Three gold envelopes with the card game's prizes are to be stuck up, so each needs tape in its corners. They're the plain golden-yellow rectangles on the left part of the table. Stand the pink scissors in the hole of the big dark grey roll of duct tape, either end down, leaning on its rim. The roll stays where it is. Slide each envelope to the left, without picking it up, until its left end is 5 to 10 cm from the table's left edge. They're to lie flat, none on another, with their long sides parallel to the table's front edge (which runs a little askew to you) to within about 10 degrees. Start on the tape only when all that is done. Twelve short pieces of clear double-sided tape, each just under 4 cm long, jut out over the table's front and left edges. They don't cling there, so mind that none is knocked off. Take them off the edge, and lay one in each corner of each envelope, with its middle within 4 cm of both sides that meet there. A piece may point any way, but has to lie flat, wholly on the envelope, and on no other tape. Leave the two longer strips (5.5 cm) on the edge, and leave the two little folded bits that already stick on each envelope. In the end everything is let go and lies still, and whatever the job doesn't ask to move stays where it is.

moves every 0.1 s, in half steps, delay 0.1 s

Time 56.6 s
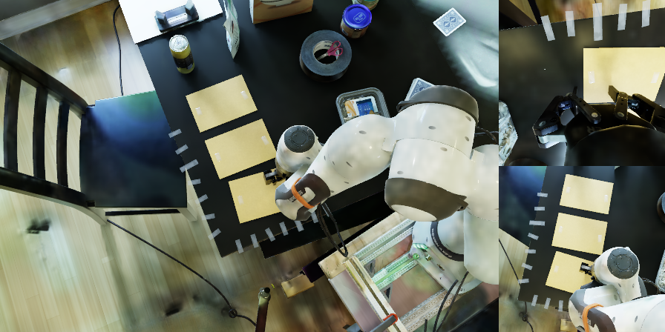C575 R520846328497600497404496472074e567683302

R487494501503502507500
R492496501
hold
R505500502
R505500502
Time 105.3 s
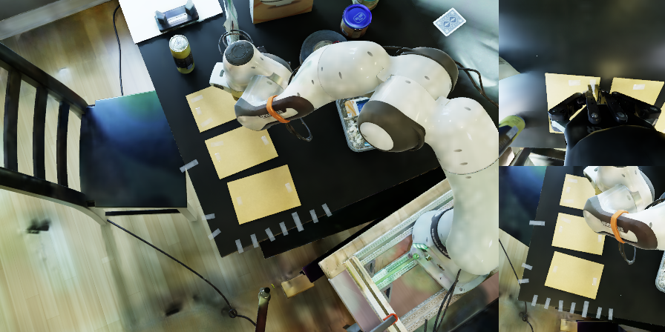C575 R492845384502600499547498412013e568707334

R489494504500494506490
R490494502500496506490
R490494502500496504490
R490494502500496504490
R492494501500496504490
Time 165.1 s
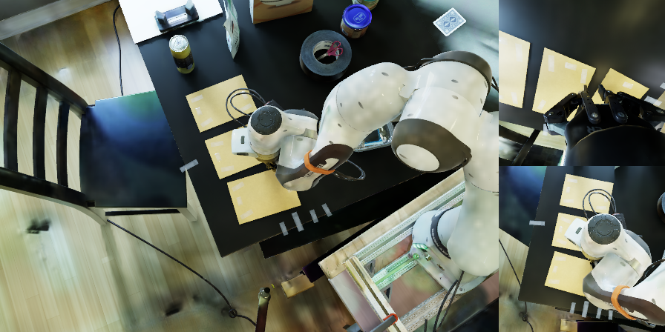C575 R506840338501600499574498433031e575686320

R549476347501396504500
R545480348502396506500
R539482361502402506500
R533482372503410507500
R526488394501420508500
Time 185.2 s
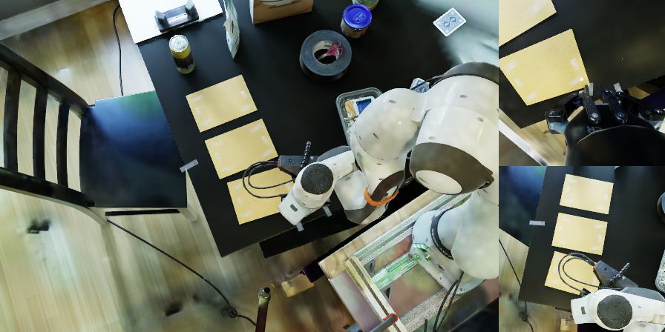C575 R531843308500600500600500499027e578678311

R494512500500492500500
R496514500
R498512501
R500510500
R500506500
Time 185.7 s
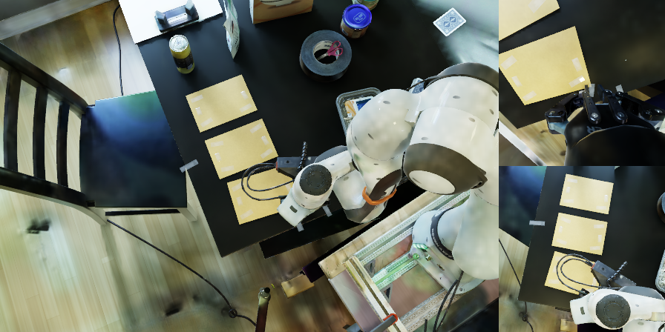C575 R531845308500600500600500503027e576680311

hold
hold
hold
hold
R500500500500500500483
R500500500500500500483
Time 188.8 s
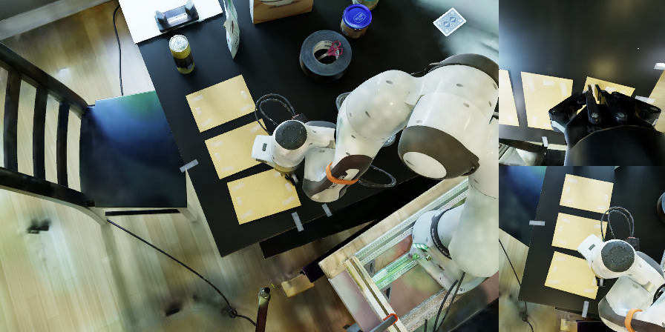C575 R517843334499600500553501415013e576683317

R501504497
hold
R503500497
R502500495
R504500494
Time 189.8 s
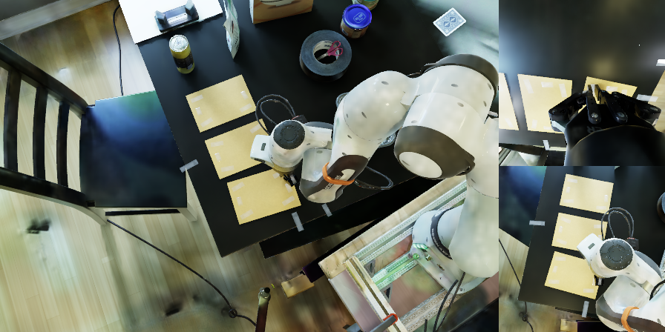C575 R517844334499600499551500414013e575684318

hold
hold
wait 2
R500500500
R500502500
R500502500500500500514
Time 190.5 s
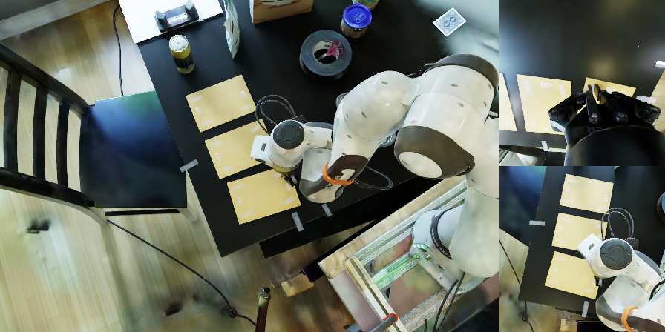C575 R517844333500600499552499414013e575684318

R500502500500500500511
R500502500500500500511
hold
hold
hold
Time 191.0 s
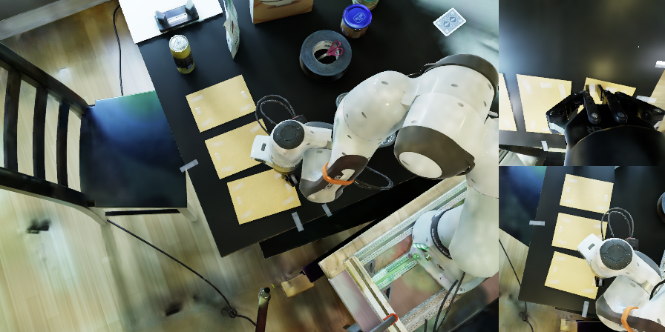C575 R517844333500600499552499414024e575684318

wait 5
R498486501
R498472501
R506462493500490500500
R515452488500480500500
R542452469503450501507
R569456450503426501507
R589464436503408501505
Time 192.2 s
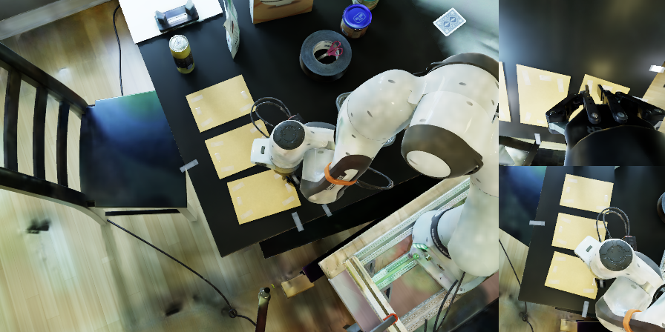C575 R518841331500600498564498423028e578682317

R595468430501400502500
R595472428502396506500
R592474427500394506500
R589478425500394506500
R586480427500396506500
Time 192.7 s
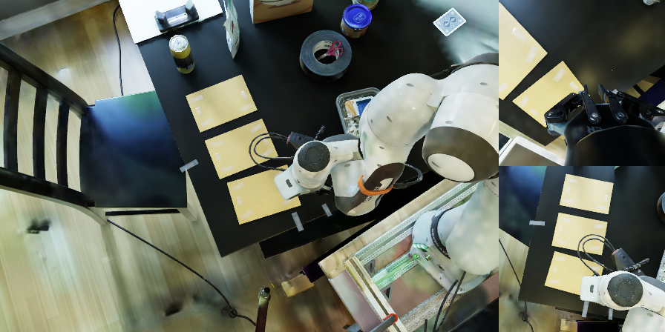C575 R534840318503600499597496477030e584676314

R578486434501402508500
R571492439499408509500
R551504453499426509500
R531514465498442507500
R512516476498468505500
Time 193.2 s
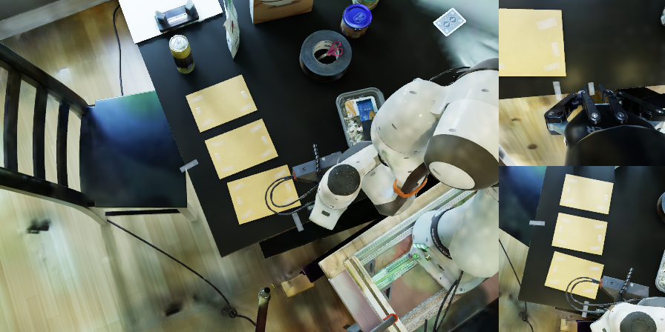C575 R549841307503600501593497536030e584675311

R499520481495484504500
R491516486495494504500
R489510489495500504500
R491504488493502505500
R493500488493502505500
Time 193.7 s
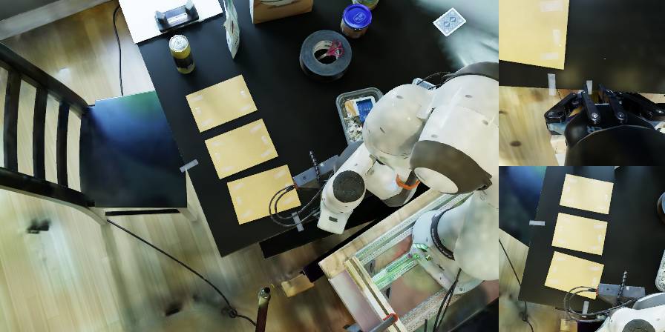C575 R550844306503600502589497546030e579677311

R495498487493502505500
R495496487495502504500
R496498489
R497498493
R499498496
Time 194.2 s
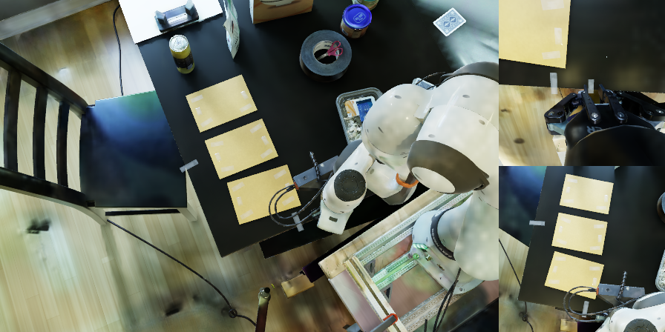C575 R550844305501600500589499546030e579678311

R499500498
hold
hold
R498504501500502500500
R498508501500504500500
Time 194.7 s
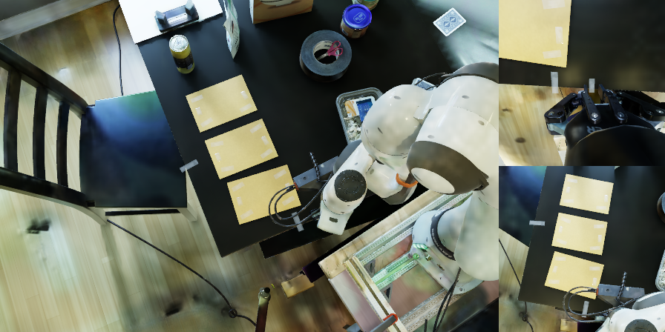C575 R549844305501600499589500546030e578678311

R498510501
R498512501
R498510501
R497508499
R497506499
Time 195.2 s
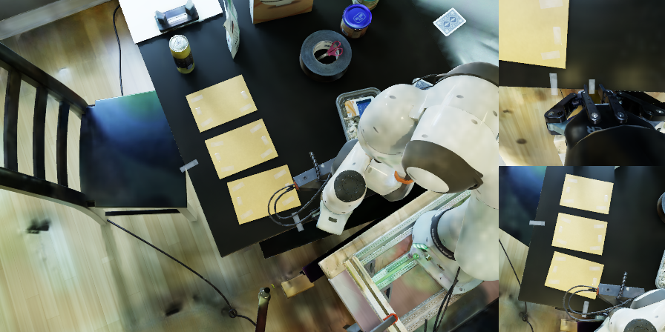C575 R549845305501600499590500544030e577679311

hold
hold
hold
hold
hold
R500500500500500500479
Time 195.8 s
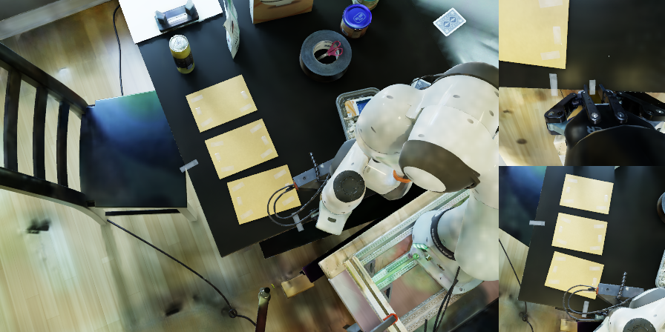C575 R549846305501600499590500544030e576680312

R500500500500500500479
R500500500500500500482
R503500501500500500492
hold
hold
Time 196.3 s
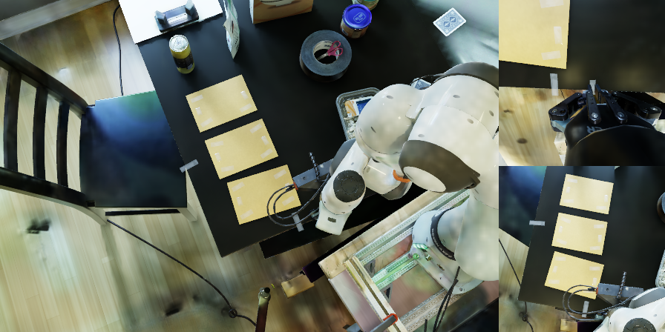C575 R549846305500600499590500544013e576680312

hold
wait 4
R501486502
R501472502
R497458508500504500490
R495442515501508502490
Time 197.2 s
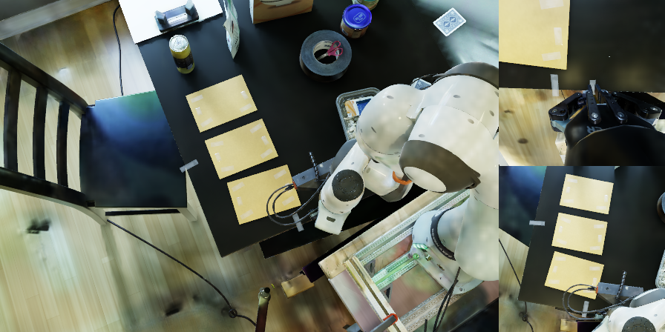C575 R549846305501600499590500543013e576680312

R475440552501520504490
R459442590504532505490
R445456626504542505490
R434472641501548504490
R422484645501552504490
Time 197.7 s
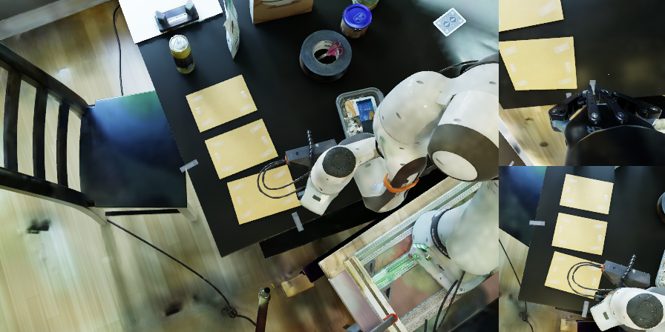C575 R538838318495600498597505524013e587675315

R413494642499554503490
R406504636497554503490
R400512632495554504490
R398516631495556504490
R395518630493558505490
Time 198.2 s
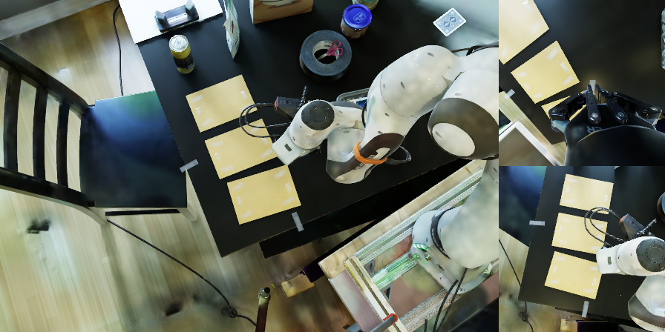C575 R524835345490599503599510492013e589678323

R393518630496558506490
R394518632496560506490
R397518633498560505490
R397520629497558503490
R402520619497554503490
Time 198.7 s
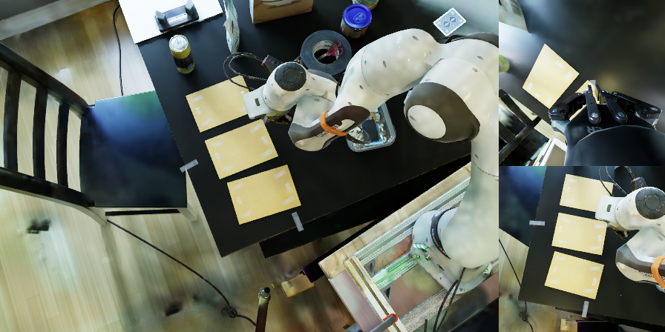C575 R506835373486599508588517456013e584688332

R404520609498550501490
R412522595498546501490
R419522586498542501490
R431528571498536501490
R440532561498532501490
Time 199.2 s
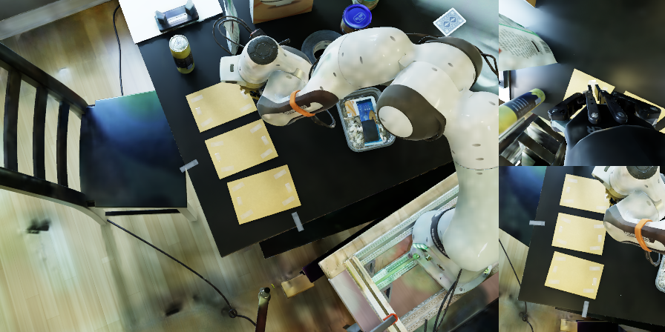C575 R489835397485598515568521430013e575701337

R455542540496524500490
R466550524495518498490
R479546506495512498490
R485540495495508498490
R489528489495506498490
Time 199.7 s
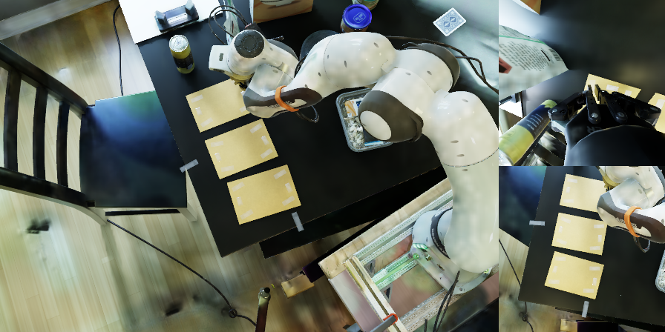C575 R483841406486597518559523423013e570711339

R493516488495504498490
R495508487495504498490
R497506486495504498490
R496506484495502498490
R498508484494502496490
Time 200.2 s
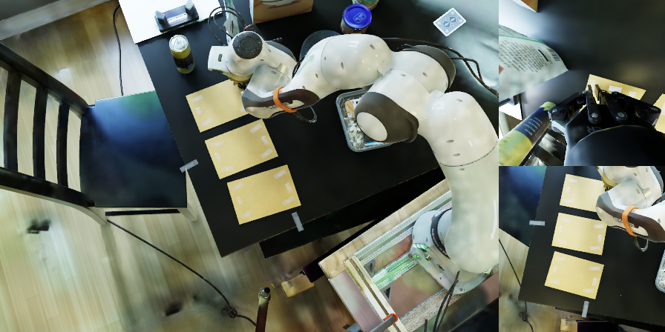C575 R482843407486597518558523422013e569714340

R498508484494502496490
R498504490
R500502496
hold
R503500503
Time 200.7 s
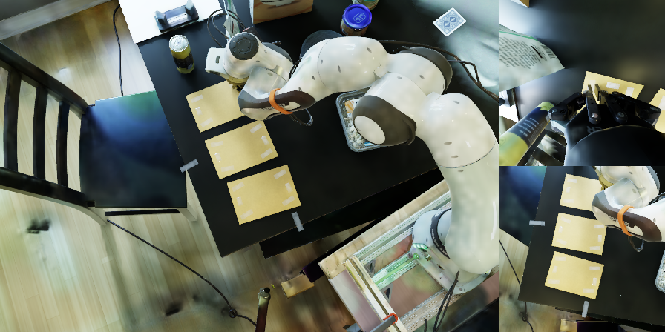C575 R482844404488598516557520420013e568714339

hold
hold
hold
hold
hold
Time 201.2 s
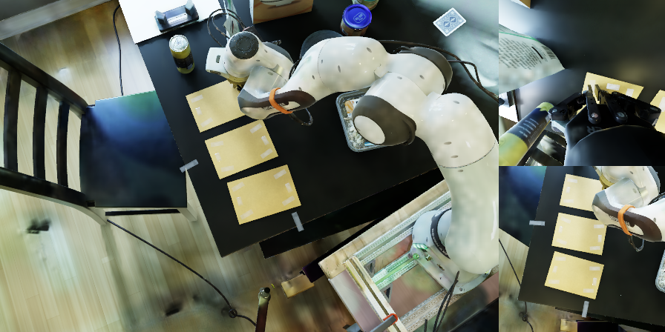C575 R482844405488598516558520421013e568714339

R500502500
R500504500
R500504500501500502514
R500504500501500502511
R498502501501500502511
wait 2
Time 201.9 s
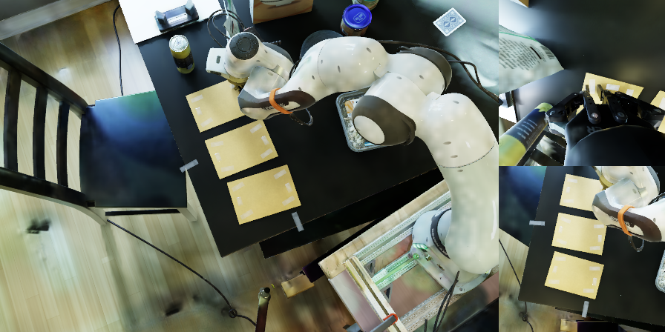C575 R482845404488598516558520421024e568714339

hold
hold
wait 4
R499486498
R501472497
R507442485
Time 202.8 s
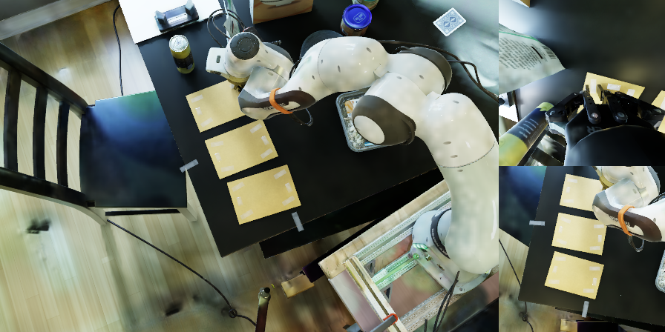C575 R482844405487598516557521421024e568714339

R513414472
R532386437499500498524
R550370402499500496524
R565382383498502494539
R575398375498502494530
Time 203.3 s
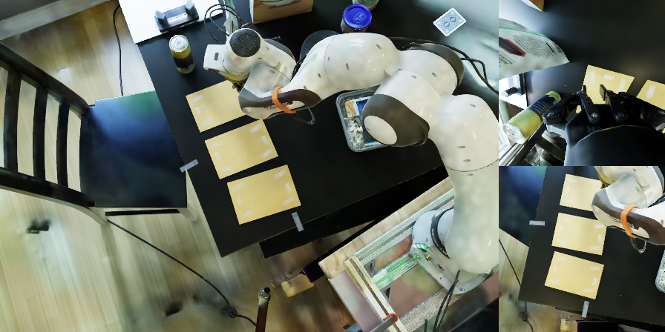C575 R481831400485597517558523422040e571704335

R571428394498504494538
R564450416499504496529
R549470443499504496519
R536480465501504497510
R526484477
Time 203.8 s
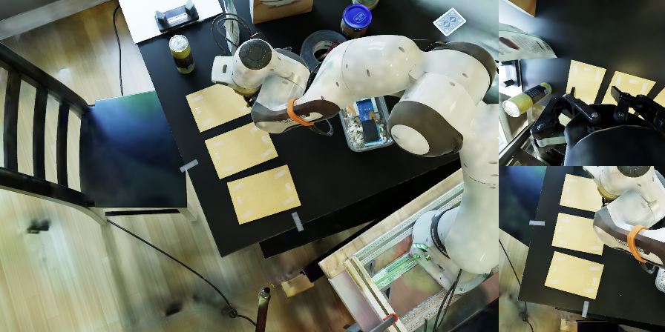C575 R487821387487598516559520422083e576690328

R520486484
R517486487
R515484488
R514484491
R511488494
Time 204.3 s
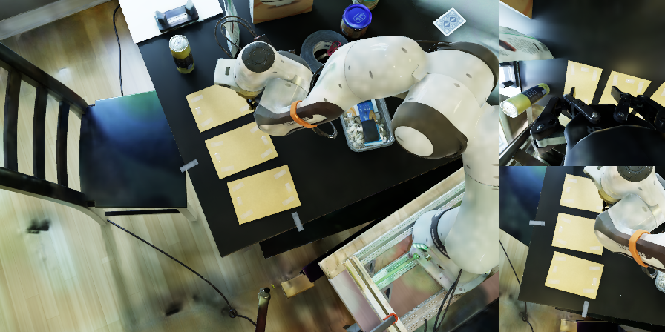C575 R489821384487598515558520421084e577688326

R507494497
R504500500
R501504504
R497504503
R495504504
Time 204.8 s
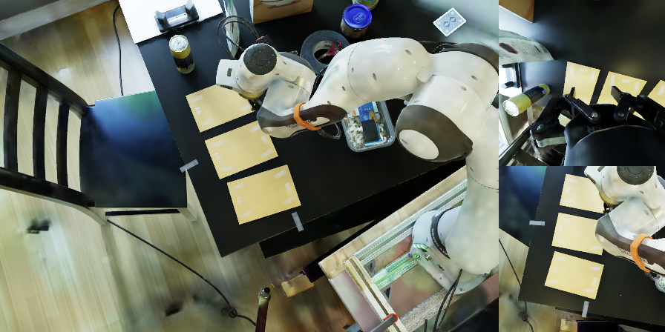C575 R491819383488598517558521421084e578686325

R494504502
R494504502
R494504502
R495504504
R495504504
R495504504
R495504504
R495504504
R497504503
R496502501
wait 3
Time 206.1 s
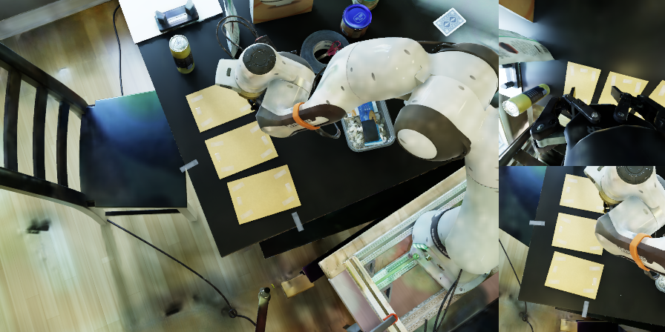C575 R490819384488598517558521421084e578687325

hold
hold
hold
hold
hold
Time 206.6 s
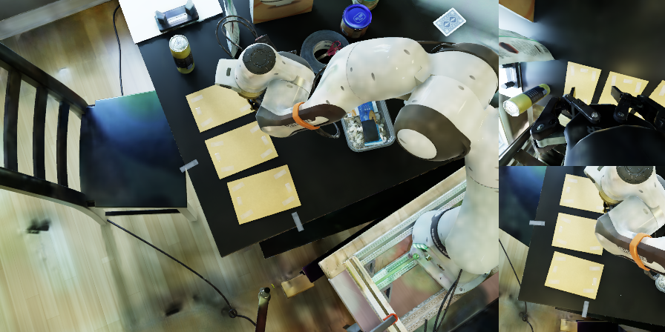C575 R490819384488598517558521421084e578687325

hold
hold
hold
hold
hold
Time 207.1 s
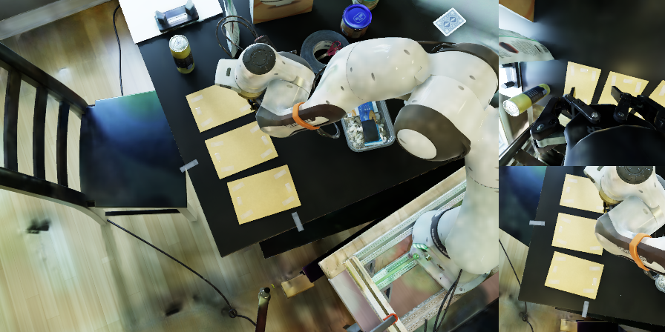C575 R490819384488598517558521421084e578687325

hold
hold
hold
hold
hold
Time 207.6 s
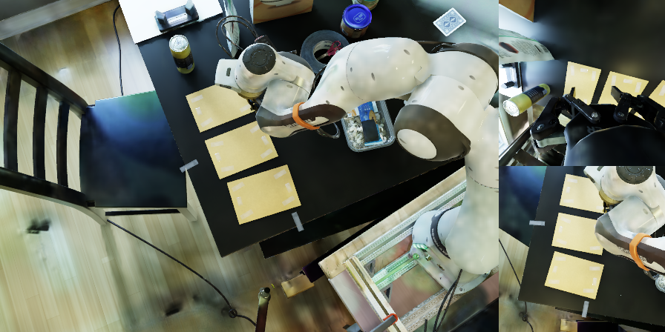C575 R490819384488598517558521421084e578687325

done
